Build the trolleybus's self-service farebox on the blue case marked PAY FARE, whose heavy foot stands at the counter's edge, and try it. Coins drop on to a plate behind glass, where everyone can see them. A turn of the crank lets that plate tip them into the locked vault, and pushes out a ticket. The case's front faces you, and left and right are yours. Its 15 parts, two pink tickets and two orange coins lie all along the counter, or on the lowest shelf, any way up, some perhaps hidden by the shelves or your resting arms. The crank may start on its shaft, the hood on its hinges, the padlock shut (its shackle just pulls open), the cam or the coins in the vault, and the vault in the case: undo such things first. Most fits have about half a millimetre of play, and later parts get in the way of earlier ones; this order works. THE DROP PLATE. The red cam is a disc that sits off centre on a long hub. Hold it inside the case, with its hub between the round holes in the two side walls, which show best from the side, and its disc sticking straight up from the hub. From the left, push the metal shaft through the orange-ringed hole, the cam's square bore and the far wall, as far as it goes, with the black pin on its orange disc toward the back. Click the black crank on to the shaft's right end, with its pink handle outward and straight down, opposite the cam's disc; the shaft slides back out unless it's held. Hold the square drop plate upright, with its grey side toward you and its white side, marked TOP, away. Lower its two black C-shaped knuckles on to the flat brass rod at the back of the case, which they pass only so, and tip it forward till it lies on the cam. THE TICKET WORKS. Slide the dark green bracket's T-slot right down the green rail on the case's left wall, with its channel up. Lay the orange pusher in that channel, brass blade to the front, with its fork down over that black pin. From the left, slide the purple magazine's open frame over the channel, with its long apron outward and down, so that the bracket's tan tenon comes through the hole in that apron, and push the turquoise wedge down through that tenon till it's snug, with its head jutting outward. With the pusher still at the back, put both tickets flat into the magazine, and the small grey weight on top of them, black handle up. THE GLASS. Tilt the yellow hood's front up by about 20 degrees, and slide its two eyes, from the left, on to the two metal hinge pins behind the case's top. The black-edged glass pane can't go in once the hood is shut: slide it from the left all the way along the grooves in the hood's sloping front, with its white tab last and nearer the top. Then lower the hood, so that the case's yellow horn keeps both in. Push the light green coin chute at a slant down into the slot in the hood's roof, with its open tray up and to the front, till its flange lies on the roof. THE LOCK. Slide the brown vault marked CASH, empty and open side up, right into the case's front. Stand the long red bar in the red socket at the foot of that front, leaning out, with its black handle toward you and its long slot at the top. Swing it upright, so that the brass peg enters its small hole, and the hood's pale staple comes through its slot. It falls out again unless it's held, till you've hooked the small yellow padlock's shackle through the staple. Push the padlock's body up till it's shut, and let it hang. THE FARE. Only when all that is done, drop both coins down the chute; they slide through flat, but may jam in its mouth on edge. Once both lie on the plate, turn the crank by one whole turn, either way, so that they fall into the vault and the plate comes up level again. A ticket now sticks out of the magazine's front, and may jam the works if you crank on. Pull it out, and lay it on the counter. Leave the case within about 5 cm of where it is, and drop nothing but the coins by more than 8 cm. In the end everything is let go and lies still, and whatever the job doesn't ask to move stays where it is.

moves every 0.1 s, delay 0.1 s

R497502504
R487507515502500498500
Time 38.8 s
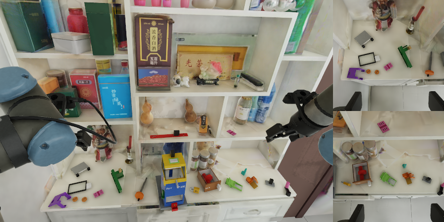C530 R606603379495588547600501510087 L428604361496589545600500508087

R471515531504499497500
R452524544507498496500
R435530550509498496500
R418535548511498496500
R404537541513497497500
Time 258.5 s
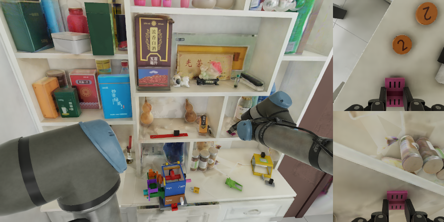C530 R591640443469584544418500443024 L424703391509599507441500581025

L520461493505524502490
L524455489506528503490
L528452487506531503490
L530451483507532504490
L530453481507533504490
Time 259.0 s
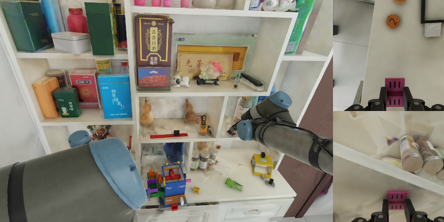C530 R591640443469584544418500443024 L434685388509599512478491597025

L530455478507532504490
L529459478506530504490
L526465478506527503490
L522472481505523503490
L517479484504518502490
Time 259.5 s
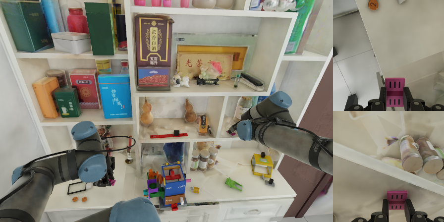C530 R591640443469584544418500443024 L446666379510598517525481595025

L511487490502511502490
L505495495501505501490
L502499499
hold
hold
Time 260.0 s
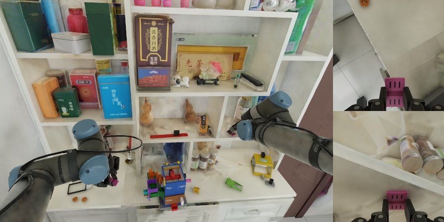C530 R591640443469584544418500443024 L450662375510598518538480590025

hold
L504500501500503500490
L516500503499512499490
L533502507497524499490
L549503509496535499490
L560504509495542499490
L566505506495545498490
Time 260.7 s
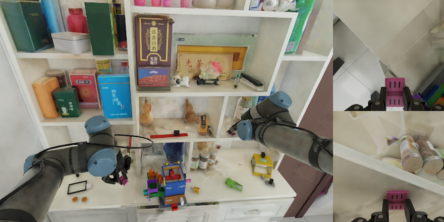C530 R591640443469584544418500443024 L463662378515598510564482575025

L567506503495545497490
L562507499495540497490
L550506497496533497490
L533504496497521498490
L515502498499510499490
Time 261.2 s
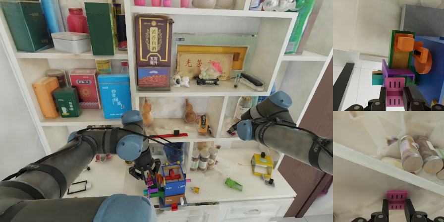C530 R591640443469584544418500443024 L490665379520598492595482525025

L504500500
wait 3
L500501499
L500502499
L500504499
L500505499
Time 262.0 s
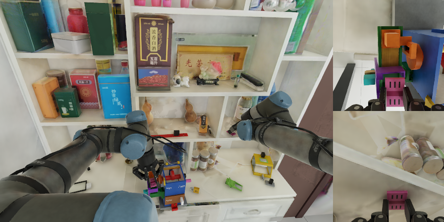C530 R591640443469584544418500443024 L492666379520597490596482520025

L500506499
L500506499
L500506500
L500505499
L500504499
